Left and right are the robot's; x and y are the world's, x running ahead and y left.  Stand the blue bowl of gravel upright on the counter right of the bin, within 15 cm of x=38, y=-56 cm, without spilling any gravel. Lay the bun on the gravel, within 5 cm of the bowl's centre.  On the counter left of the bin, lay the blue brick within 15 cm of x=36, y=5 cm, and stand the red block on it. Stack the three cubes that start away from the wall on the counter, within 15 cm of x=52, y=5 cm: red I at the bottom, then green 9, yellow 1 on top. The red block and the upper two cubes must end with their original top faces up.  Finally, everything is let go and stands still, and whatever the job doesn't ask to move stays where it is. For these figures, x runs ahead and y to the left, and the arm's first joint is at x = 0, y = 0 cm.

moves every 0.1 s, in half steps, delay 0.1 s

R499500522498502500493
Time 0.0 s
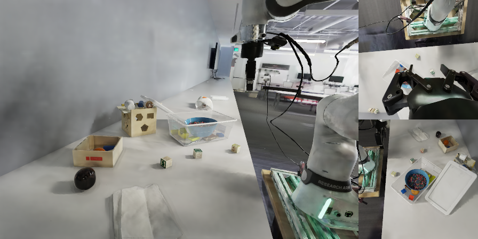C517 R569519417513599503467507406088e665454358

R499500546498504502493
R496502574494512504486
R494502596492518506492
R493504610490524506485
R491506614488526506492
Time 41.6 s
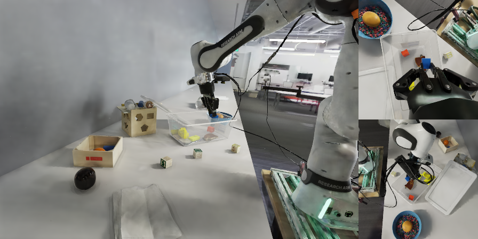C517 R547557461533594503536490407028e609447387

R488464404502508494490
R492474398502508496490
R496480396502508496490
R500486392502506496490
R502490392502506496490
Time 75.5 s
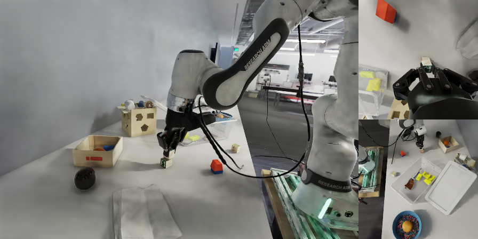C517 R496578388487598512435500424030e602447375

R486512510
R488508510
R488502510
R488500510
R488500510
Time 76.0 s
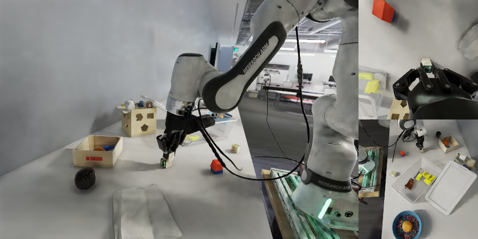C517 R496580388487598512435501424030e600448376

R488500510
R488500510
R492502506
R494502502
hold
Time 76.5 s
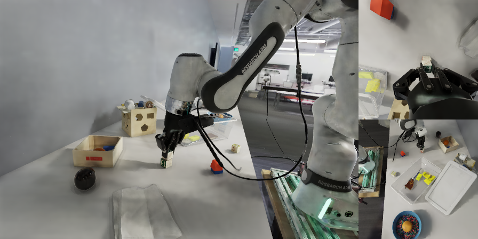C517 R495579390486598513434500425030e599448376

hold
hold
hold
hold
hold
R502498500500500500518
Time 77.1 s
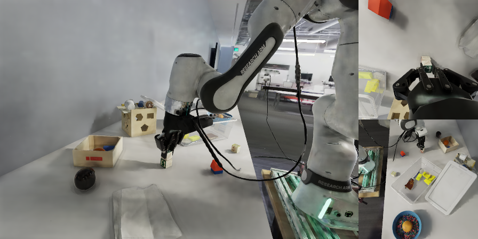C517 R494580390486598513434500425030e599448376

R502498500500500500518
R502498500500500500518
R502498500500500500511
hold
hold
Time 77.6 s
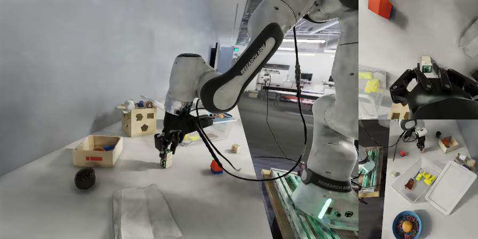C517 R494580390486598513434500425048e599448376

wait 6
R506474496
R510450494
R524426495
R542410497
R568418506496500494500
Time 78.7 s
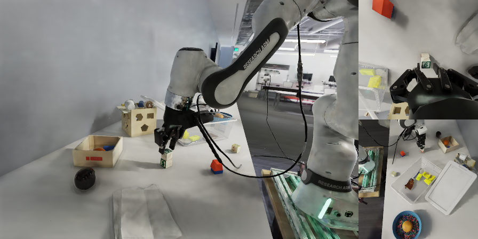C517 R494574390484598514433500426048e603447375

R588436516494498492500
R603458528492498490500
R609476538490500488500
R609486540488500488500
R607492540488500490500
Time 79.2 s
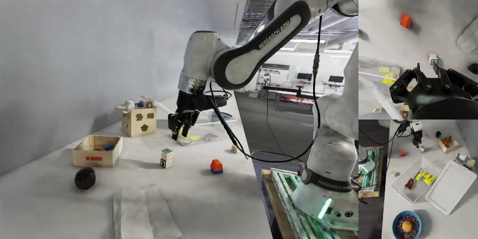C517 R506563396488598513432501427048e618444372

R605496538488498490500
R605496536488498490500
R603498534488498490505
R601500534486498490505
R599502534486498492506
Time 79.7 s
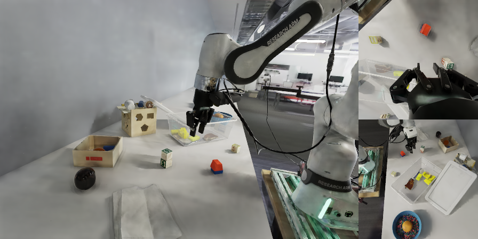C517 R523563405493599509430502429050e629443370

R599504534486498492500
R597508532486498492500
R595508530486498492500
R595510532486498494500
R593510532486498494500
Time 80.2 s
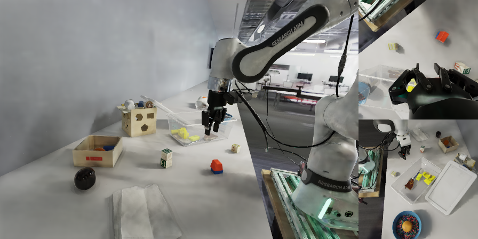C517 R539564414498600505429502430053e637444369

R593514534486498494500
R593514536488498492500
R593518536488498492500
R591520538490498492500
R567514524492496494500
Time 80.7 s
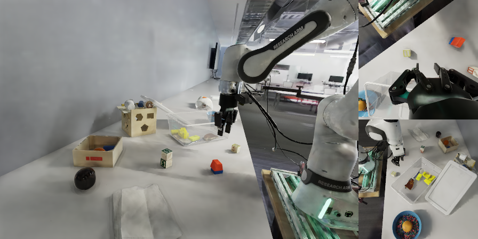C517 R555568423502600499427501432053e642445368

R560514521492496494500
R554514517492494496500
R552516519494494496500
R546514515494494496500
R538514511494494496500
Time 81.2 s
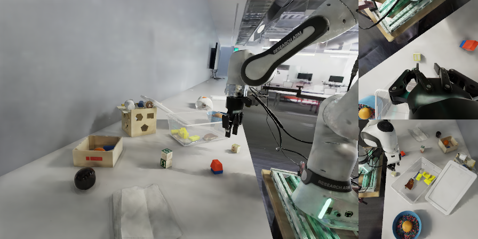C517 R564571428504600496426500432053e643445368

R530516507496494498500
R526516507496494498500
R522518507496494498500
R520518508
R518520510
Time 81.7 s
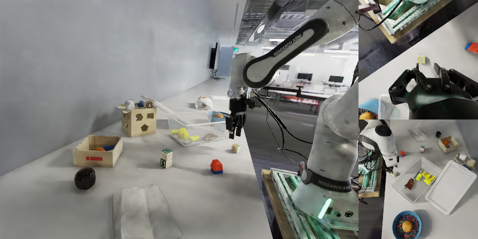C517 R569573429506600494427500432053e644445368

R516520512
R512518512
R508514510
R504512508
R502510508
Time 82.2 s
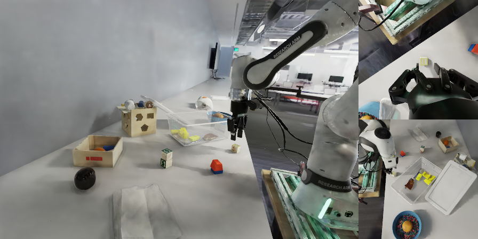C517 R571575429507600494427500432053e643445368

R502508508
R502508506
R502508506
R502506504
hold
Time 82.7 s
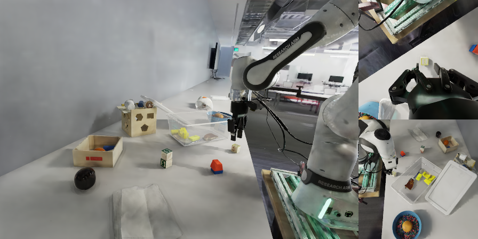C517 R571576430506600493428500431053e643445369

hold
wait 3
R502510498
R506524498
R508536496
R508542496
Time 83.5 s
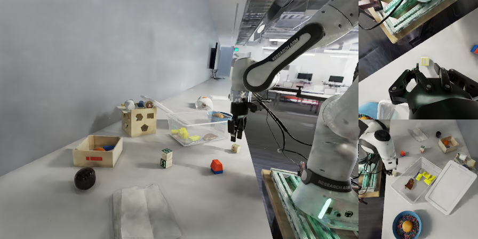C517 R572577430506600494428500430053e642445370

R506540496
R504530498
R502524500
R502522500
R502522498
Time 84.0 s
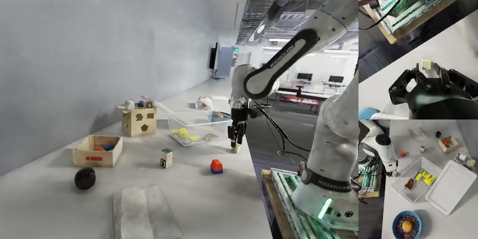C517 R573583430506600494428500430053e638444372

R502522498
R502522496
R500516498
R500510498
R498504498
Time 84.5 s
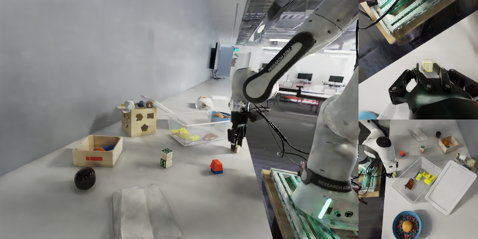C517 R573587430506600494428500430053e635444374

hold
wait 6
R498500496
hold
hold
hold
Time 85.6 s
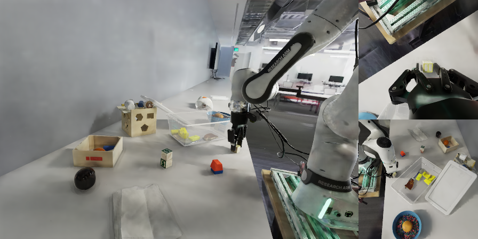C517 R573587430506600494428500430053e635444374

hold
R500500498500500500460
R500500500500500500460
R500500500500500500460
R500500500500500500460
R500500498500500500470
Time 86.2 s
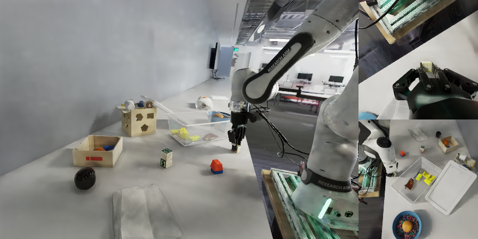C517 R573587430506600494429500430030e635444374

R500500500500500500470
R500500498500500500471
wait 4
R498476500
R496452502
R476422495
R460398485
R441398473
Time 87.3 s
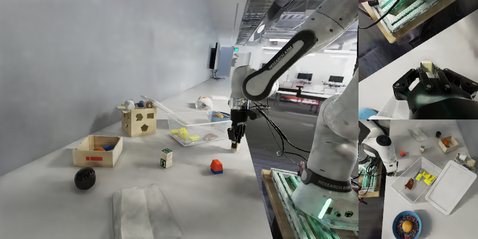C517 R571583430506600494429500429030e637444373

R433408464
R429426458498502498490
R427440456
R427448458498502494490
R425452458498502494490
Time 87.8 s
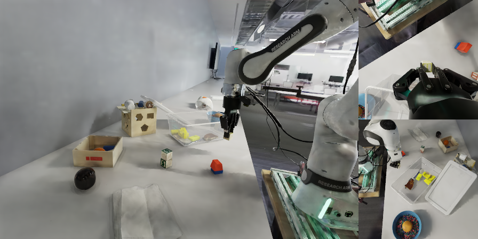C517 R558569423503600494431498428030e642445369

R423458460498504492490
R419462460498504492490
R417468460498504492490
R417470458498504492490
R415474458498504492490
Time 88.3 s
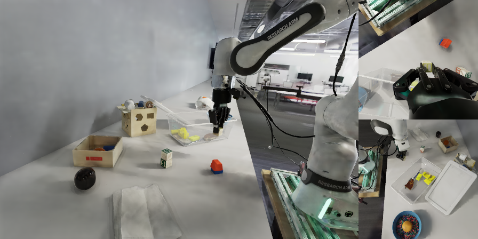C517 R543562415503600495432498426030e638444370

R415476458498504490490
R415478458498504490490
R413480458498504490490
R411482456498504492490
R411484456498504492490
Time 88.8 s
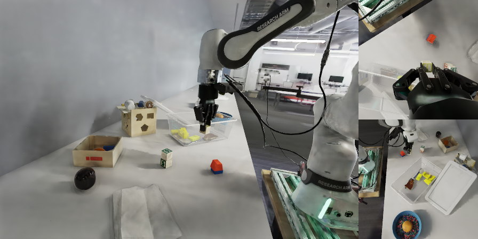C517 R528558407503600495433498426030e629443372

R411488456498504492490
R411492456498504490490
R411496456498504490490
R409500454498504490490
R409506454498504492490
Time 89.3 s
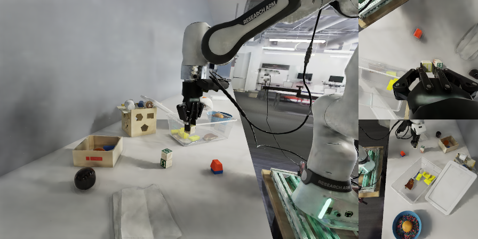C517 R512557399503600495434498425030e617444374

R409512454498504492490
R417528458498504492490
R427538466498504492490
R445536475498504492490
R462540487498506494490
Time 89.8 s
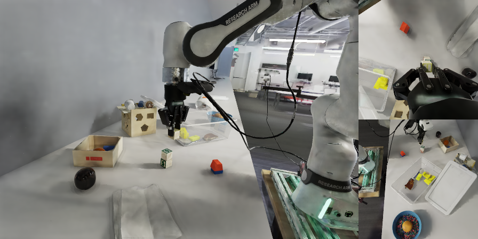C517 R498561390505600495436499424030e604447376

R472540495500506496490
R480538496500506498490
R484530496500506498490
R488526496500506498490
R488522498500506498490
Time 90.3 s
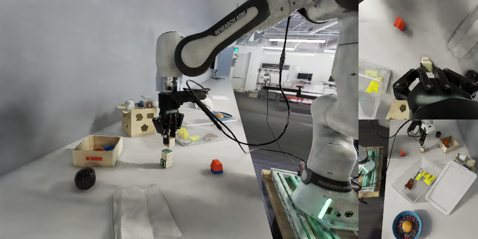C517 R496567390506600494436500424030e598449377

R488520498500506500490
R490520498500506500490
R490522498500506500490
R492522498500506498490
R494518496500506498490
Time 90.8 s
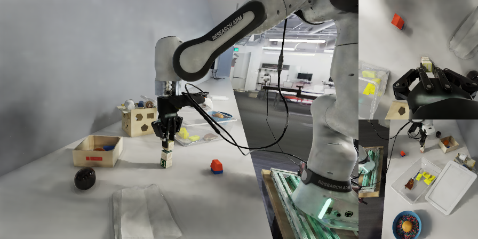C517 R495570390507600494435500424030e596449377

R494512496500506500490
R494506498500506500490
R494504498
R496502496
R496502496
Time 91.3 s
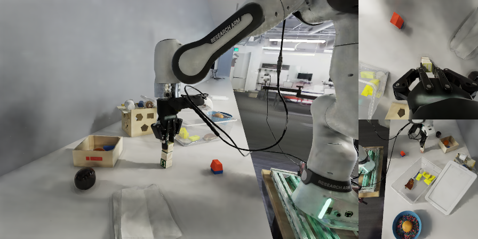C517 R495572390507600494435500424030e595450378

R496502496
R496502498
R496502500
hold
hold
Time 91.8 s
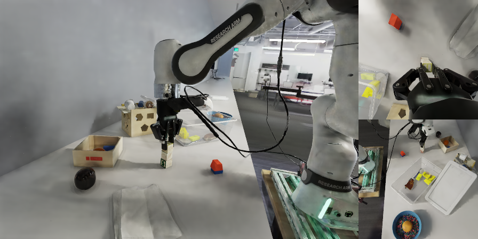C517 R495572389507600494434500425030e595450377

hold
hold
hold
hold
hold
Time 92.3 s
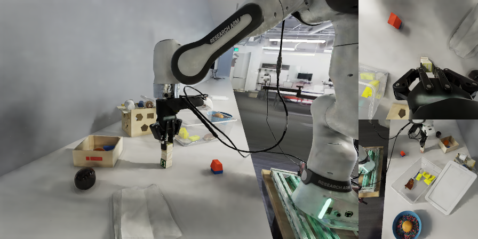C517 R494572389507600494433500425030e595450378

R502500502500500500519
R502500502500500500519
R502500500500500500519
R502500500500500500511
hold
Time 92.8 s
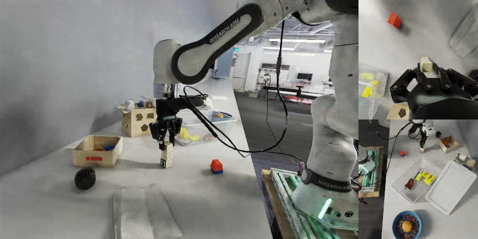C517 R494572390507600494433500426047e595450378

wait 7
R502480500
R500462502
R500430502
R504404502
R522382497
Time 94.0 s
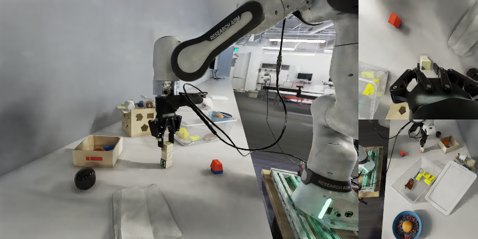C517 R493568390506600494433499426048e596449377

R538372493
R546382489
R548396489
R538432491
R528462493
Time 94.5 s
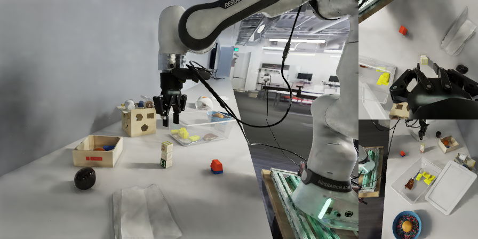C517 R497548389505600494434499425048e606446375

R520486496
R516498498
R514500498
R514500498
R512498498
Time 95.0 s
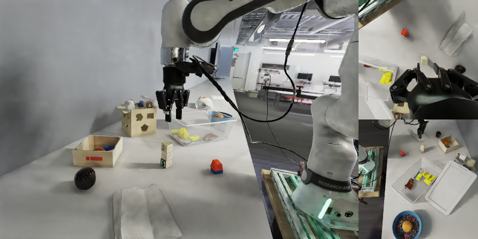C517 R498546389505600494434499425048e609445375

R508498498
R504496500
R502496500
R502496500
hold
hold
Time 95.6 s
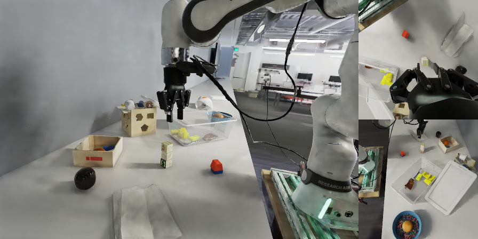C517 R499545388507600494433500425048e609445375

hold
hold
hold
hold
hold
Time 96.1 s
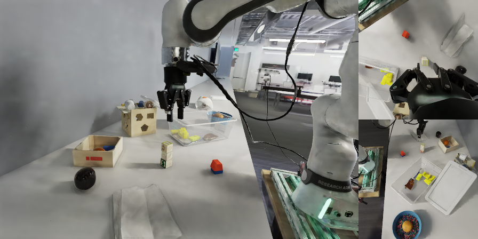C517 R500545388507600494433500425048e609445374

hold
hold
hold
hold
hold
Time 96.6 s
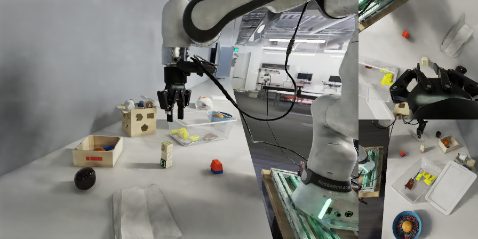C517 R500545388507600494433500425048e609445374

hold
hold
hold
hold
hold
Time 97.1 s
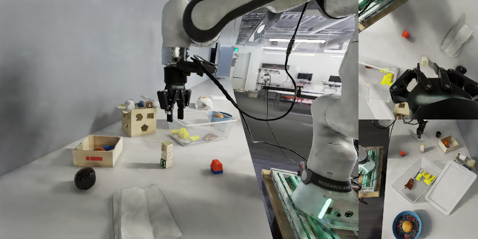C517 R500545388507600494433500425048e609445374

done
